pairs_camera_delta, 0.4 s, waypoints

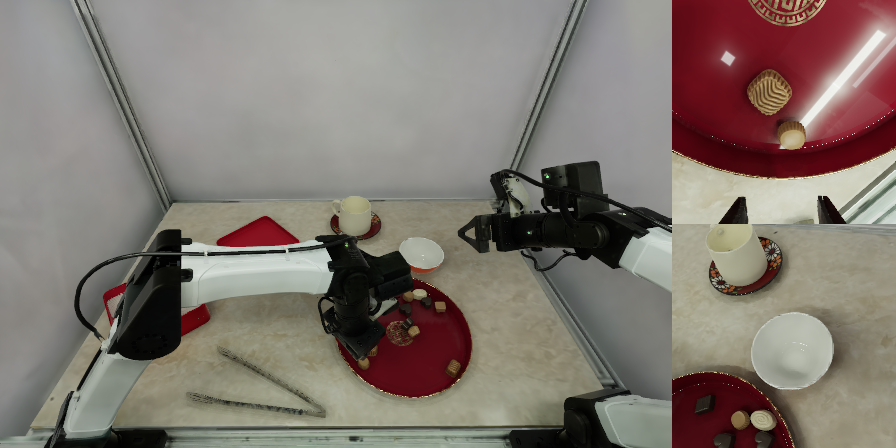R 295 14 649, -37 3 93, 92 -9 37, 90. L 39 237 625, 11 74 66, 64 46 -62, 37. Camera 666, -1 -77 -64

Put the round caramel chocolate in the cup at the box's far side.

R: position x=+0 y=+0 z=+0 | L: position x=+17 y=+11 z=+6 rotation rx=+1.1 ry=-5.4 rz=-1.6 grip=+1
